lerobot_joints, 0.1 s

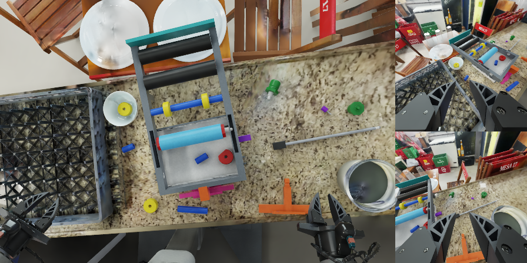R joints -18 47 37 -131 130 50 -13, 307 -428 320, 75 -1 -66, -12 -99 -12, 29. L joints 6 38 -40 -137 -97 59 -30, 288 289 334, 65 -35 -68, -50 -86 -3, 39. Camera 476 -204 1101, 0 12 -99, 1 -99 -12
{"right_j1.pos": -17.6, "right_j2.pos": 47.2, "right_j3.pos": 37.0, "right_j4.pos": -130.8, "right_j5.pos": 130.4, "right_j6.pos": 50.2, "right_j7.pos": -12.9, "right_grip.pos": 32, "left_j1.pos": 6.4, "left_j2.pos": 38.5, "left_j3.pos": -40.2, "left_j4.pos": -136.6, "left_j5.pos": -96.9, "left_j6.pos": 58.7, "left_j7.pos": -30.1, "left_grip.pos": 44}

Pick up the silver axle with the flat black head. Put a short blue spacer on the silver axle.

{"right_j1.pos": -47.4, "right_j2.pos": 44.2, "right_j3.pos": 57.1, "right_j4.pos": -127.1, "right_j5.pos": 165.9, "right_j6.pos": 31.7, "right_j7.pos": -46.3, "right_grip.pos": 31, "left_j1.pos": 27.5, "left_j2.pos": 30.7, "left_j3.pos": -62.1, "left_j4.pos": -138.4, "left_j5.pos": -117.4, "left_j6.pos": 59.4, "left_j7.pos": -11.1, "left_grip.pos": 43}
